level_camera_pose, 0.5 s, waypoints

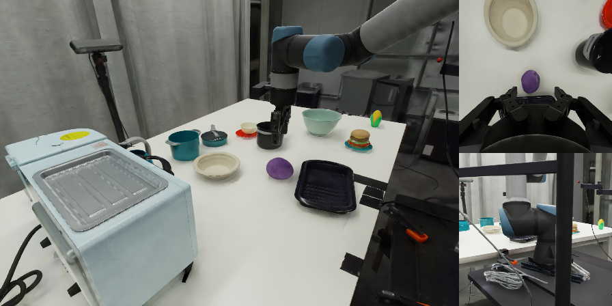R 148 304 689, 0 100 0, 44 0 90, 85. Camera 435, -1 46 89, 100 3 0
R537576422500600500544500590085

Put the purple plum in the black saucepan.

R537586417500600500551500586085
